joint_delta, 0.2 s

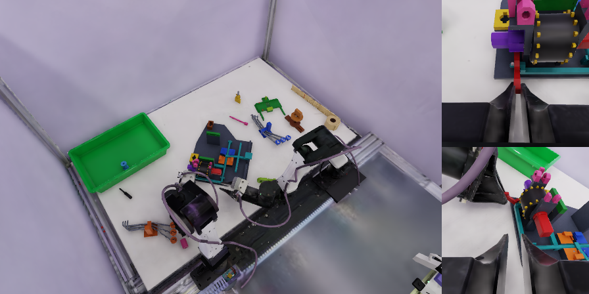R joints 81 123 48 74 50 -19, 205 129 83, 86 51 -4, 50 -80 32, 17. L joints 5 100 12 66 50 18, 309 208 40, 65 -72 -24, -74 -67 -1, 8. Camera -167 411 1055, 45 -33 -83, -60 -80 0

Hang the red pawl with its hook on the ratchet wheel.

R500500500500500500499 L493469511436487519492
